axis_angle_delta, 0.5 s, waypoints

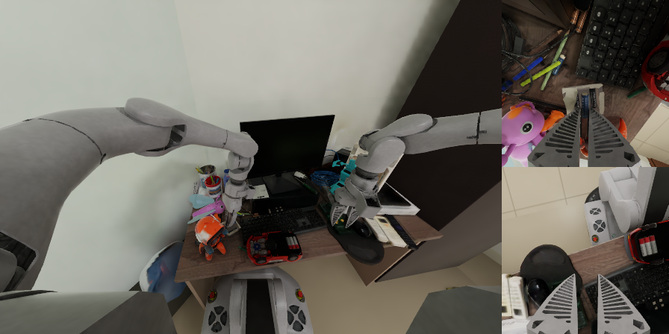R 230 -329 148, 0 0 -100, 20 98 0, 39. L 297 132 57, -12 22 -97, -88 -47 1, 12. Base. Camera -117 25 645, 84 0 -54, -1 -100 -1

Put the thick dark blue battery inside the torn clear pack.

right position: 0.1 0.0 0.1; rotation: -0.55 0.69 0.48 0.5; gripper: 4.0
left position: -1.1 0.4 -0.1; rotation: 0.01 0.04 1.00 7.3; gripper: 0.0
base: -0.1 0.0 0.0
